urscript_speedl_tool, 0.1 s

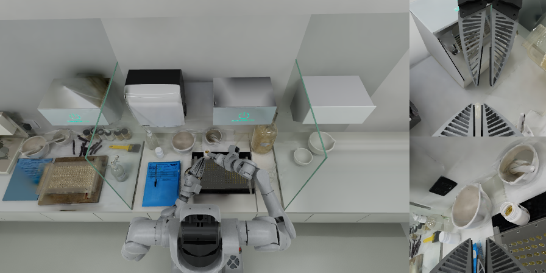R 1 1256 721, -55 60 58, 69 72 -9, 17. L -48 1289 709, 43 -30 85, 72 69 -12, 9. Camera 1421, -2 83 56, 100 3 0

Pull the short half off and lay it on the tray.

speedl(in_tool([0.012, 0.003, 0.001, -0.03, 0.04, 0.03]), a=5) # right
rq_move(219) # right
speedl(in_tool([0.012, -0.001, 0.017, 0.00, 0.19, 0.14]), a=5) # left
rq_move(239) # left
